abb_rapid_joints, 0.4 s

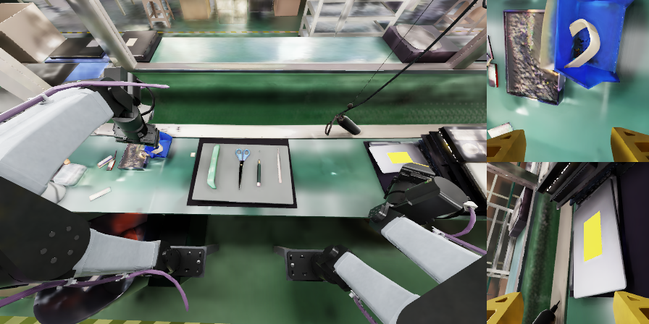R joints -46 75 17 41 4 65, 244 -496 132, 61 -74 -29, -50 -8 -86, 50. L joints 9 97 81 -58 -21 10, 351 350 154, 19 40 -89, 9 -91 -39, 50. Camera 68 -3 561, 45 3 -89, 2 -100 -2
T_ROB_R: MoveAbsJ [-45.9,75.2,17.2,41.3,4.3,65.3], vmax, fine, tool0;
T_ROB_R: g_MoveTo 49.5;
T_ROB_L: MoveAbsJ [9.5,97.0,80.7,-57.7,-21.4,9.8], vmax, fine, tool0;
T_ROB_L: g_MoveTo 49.8;

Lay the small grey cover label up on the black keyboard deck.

T_ROB_R: MoveAbsJ [-45.0,75.0,17.1,45.6,1.7,65.3], vmax, fine, tool0;
T_ROB_R: g_MoveTo 49.9;
T_ROB_L: g_MoveTo 49.7;
